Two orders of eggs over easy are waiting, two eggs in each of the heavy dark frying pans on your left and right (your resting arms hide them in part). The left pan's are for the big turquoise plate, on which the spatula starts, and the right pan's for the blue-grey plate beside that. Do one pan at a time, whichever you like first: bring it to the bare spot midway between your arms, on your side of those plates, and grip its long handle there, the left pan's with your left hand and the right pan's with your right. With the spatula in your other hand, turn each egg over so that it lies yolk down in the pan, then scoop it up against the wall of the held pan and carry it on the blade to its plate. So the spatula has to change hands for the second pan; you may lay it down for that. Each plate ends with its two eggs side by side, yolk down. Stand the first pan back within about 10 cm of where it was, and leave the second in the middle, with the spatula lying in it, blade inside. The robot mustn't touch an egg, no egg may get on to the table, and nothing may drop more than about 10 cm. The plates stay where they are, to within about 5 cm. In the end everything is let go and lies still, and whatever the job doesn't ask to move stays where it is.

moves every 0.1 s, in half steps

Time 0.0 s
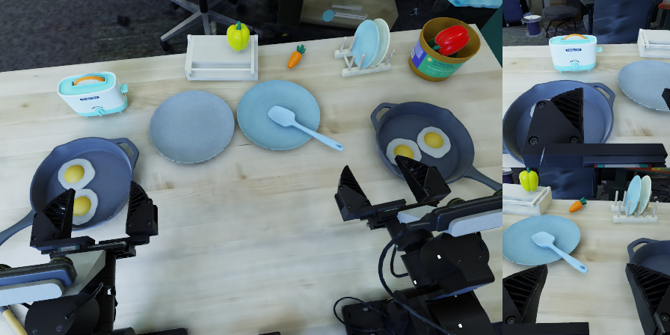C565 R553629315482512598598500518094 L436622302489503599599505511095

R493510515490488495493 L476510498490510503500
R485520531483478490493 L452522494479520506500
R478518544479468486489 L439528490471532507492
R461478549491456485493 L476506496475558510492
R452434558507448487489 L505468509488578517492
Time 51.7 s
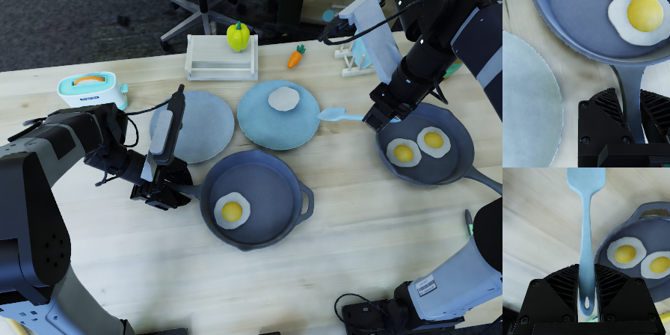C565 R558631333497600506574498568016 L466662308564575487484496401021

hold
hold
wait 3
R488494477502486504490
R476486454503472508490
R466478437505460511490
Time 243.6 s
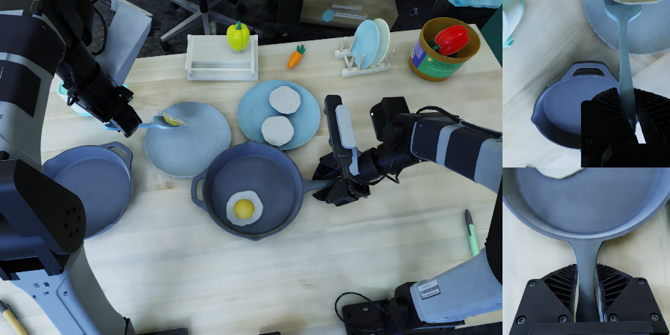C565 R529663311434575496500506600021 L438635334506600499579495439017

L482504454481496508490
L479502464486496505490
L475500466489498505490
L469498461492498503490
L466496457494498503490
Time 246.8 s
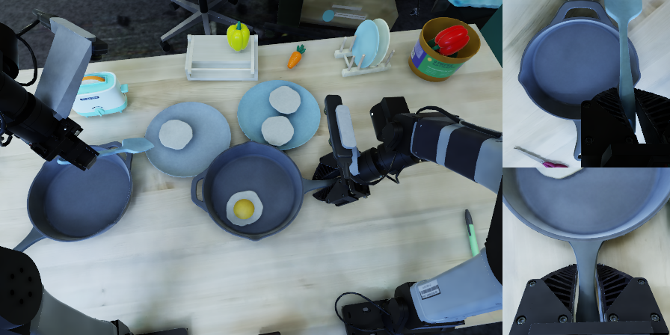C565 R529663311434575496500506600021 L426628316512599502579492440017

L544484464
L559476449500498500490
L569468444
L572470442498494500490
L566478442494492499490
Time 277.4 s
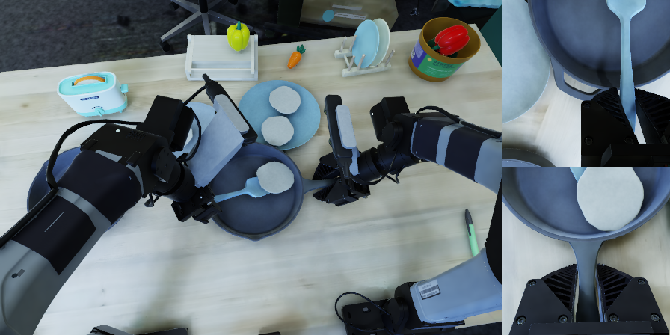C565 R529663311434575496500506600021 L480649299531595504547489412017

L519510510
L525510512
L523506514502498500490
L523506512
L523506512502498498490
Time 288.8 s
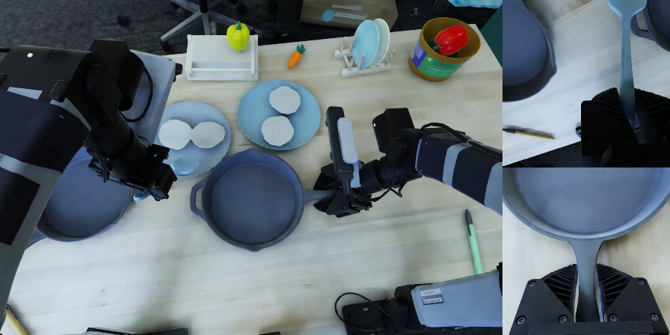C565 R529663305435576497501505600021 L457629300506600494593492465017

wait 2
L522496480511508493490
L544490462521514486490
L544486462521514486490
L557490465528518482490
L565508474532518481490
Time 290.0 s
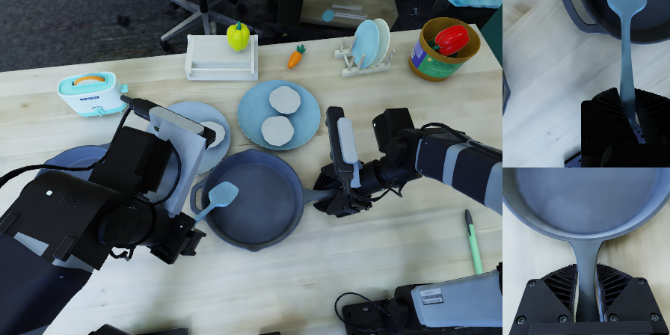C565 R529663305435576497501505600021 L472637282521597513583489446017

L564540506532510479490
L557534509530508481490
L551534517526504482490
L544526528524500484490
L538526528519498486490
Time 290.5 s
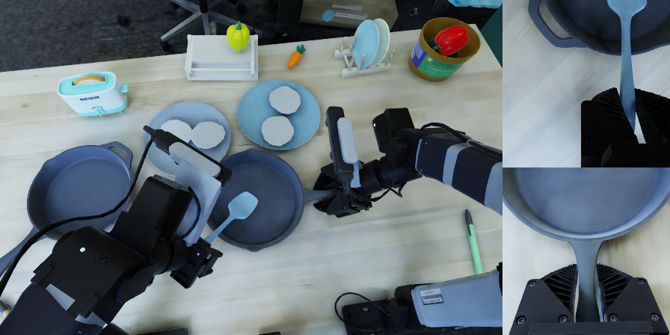C565 R529663305435576497501505600021 L478647279529594521579489439017

L528522527517498490490
L523514530515498491490
L519510530513496491490
L518506528513496493490
L516506524511498495490
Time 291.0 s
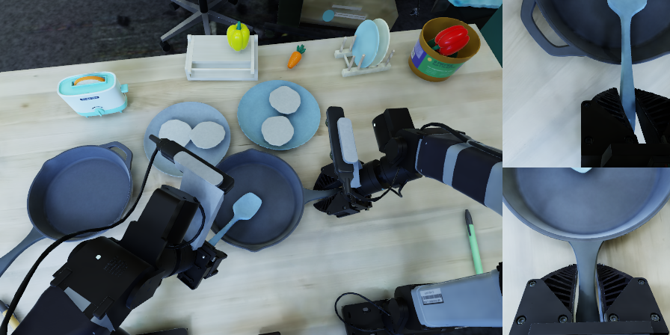C565 R529663305435576497501505600021 L480652279531592523578489439017

L514506521509498495490
L512508521509498495490
L512512519508498497490
L510508517506498497490
R500500500500500500539 L510502519506498497531
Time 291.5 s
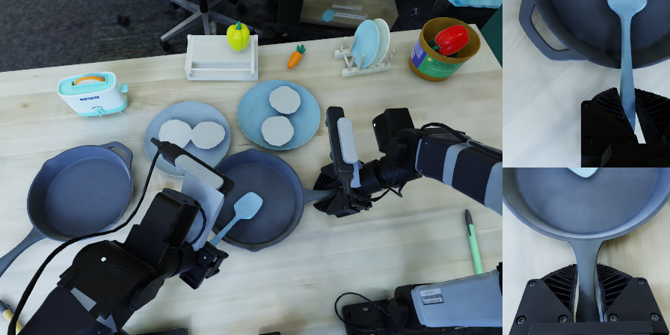C565 R529663305434575497501504600025 L480655280532591525578489439019

R500500500500500500539 L509500515504498498531
R500502498498500500530 L509500515504498498524
R507512489494502495500 L509500513
R507514485493502493500 L509500513
R507514485493502493500 L507500511
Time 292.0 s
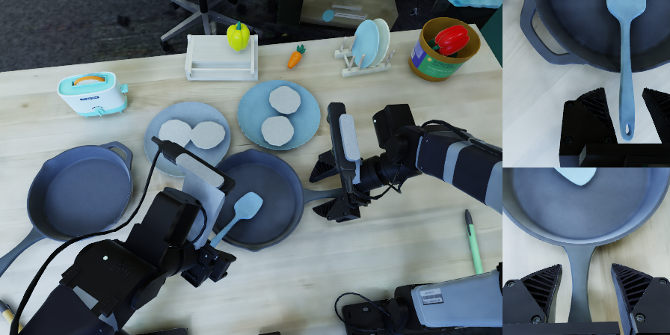C565 R528661307433574499500501600059 L481655281533591526578489438046

R507514485492502495500 L505500509
R509514485492504495500 L501500506
R509514487492504495500 L500500504
R509512489494504495500
R506506497496502496500
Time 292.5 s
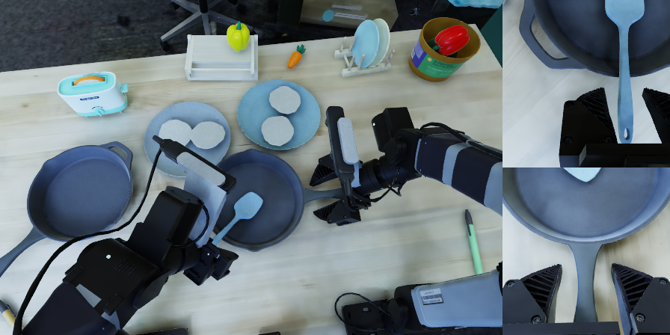C565 R528662305434575498500503600059 L482655282533590527578489439046

R504504498
hold
hold
hold
hold
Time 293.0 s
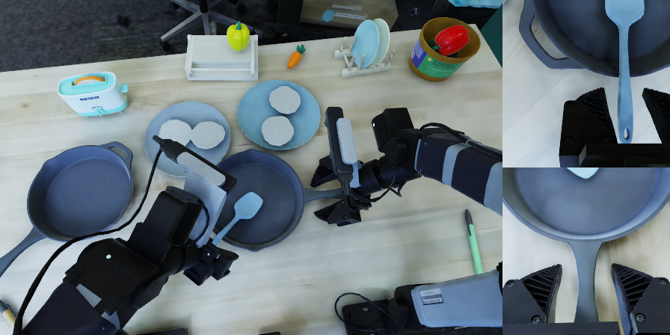C565 R529663305435576498501504600059 L482655282533590527578489439046

R508470501 L490468495
R516440499 L485436489
R520410502 L469412487500500500506
R523388508 L457396488502500498506
R520388500504496500535 L433420490498500500525
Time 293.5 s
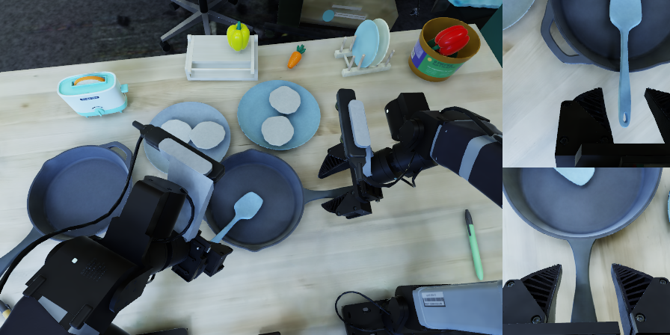C565 R532651307435576499503504600067 L478643284533589532580491441057

R515398489500496502535 L421450483492506503522
R512412483498494502518 L428468479490510501511
R508436483 L458476472490516499500
R503458486 L476474476492520495522
R501474488 L482474480495520493522
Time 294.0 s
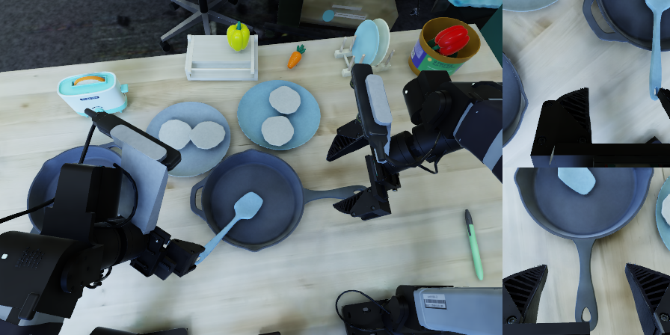C565 R533640306435576496502507600093 L464638285529591530582493443089

R501480494504496500500 L479474486495514493511
R502480500508496501500 L483474486497514492500
R502480504508496501500 L494476483497514492500
R502480504510496501500 L497476484497512492500
R502482504508496501500 L501478484497512492500
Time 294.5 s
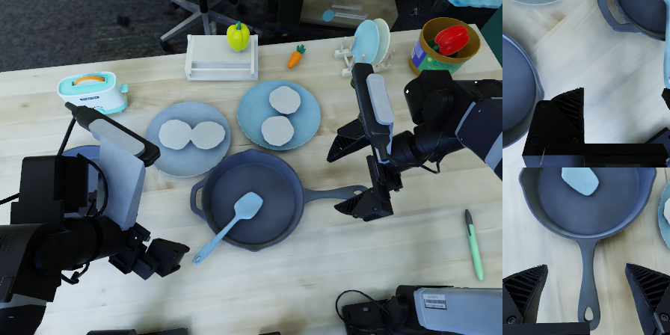C565 R533639306435575496501507600093 L457637286529591529581493442094

R502488502506498501500 L501478486497510490500
R500494502 L499478488497508490500
L501478488497508490500
L509478487497508490500
L515480485497508490500
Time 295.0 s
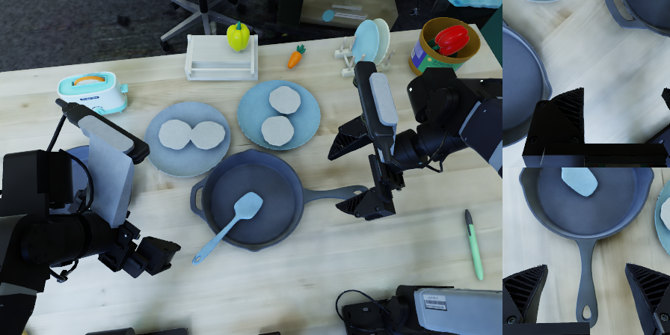C565 R533638306435576497500505600093 L455636286529591529581493441094

L518482484497508490500
L517482486497506490500
L515482485497506490500
L513484487499504492500
L509492489499504494500
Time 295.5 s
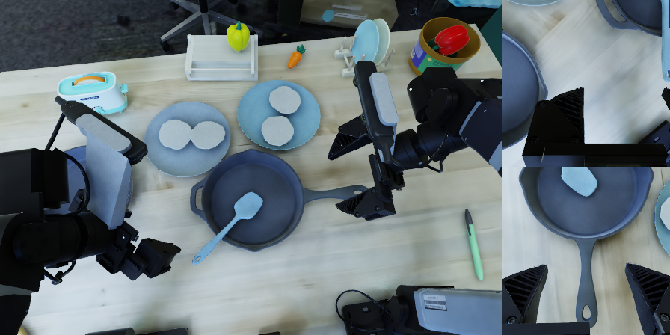C565 R533638306435576497500505600093 L456634285532590528579490439094

L507498493
L502498496
hold
hold
hold
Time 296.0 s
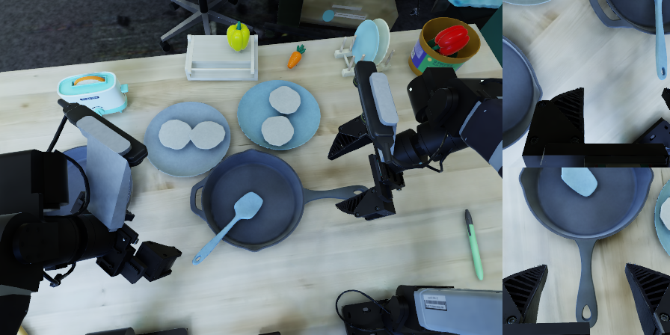C565 R533638306435576497500505600093 L457634284534590526578488439094

hold
hold
hold
hold
hold
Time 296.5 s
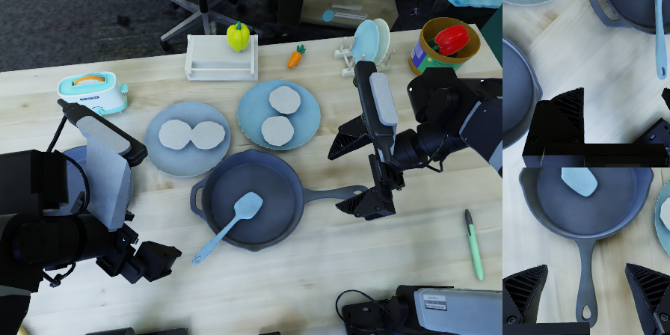C565 R533638306435576497500505600093 L457633284534590526578488439094

hold
hold
hold
hold
hold
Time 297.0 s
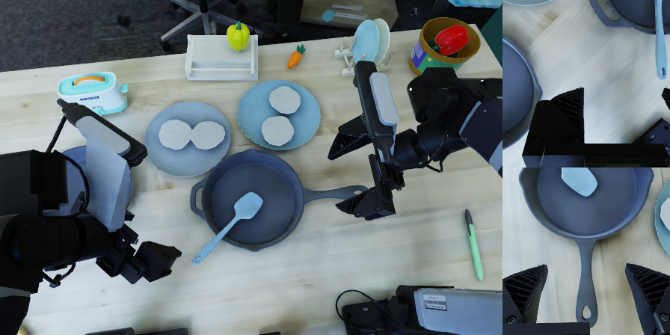C565 R533638306435576497500505600093 L457633284534590527578489439094

done
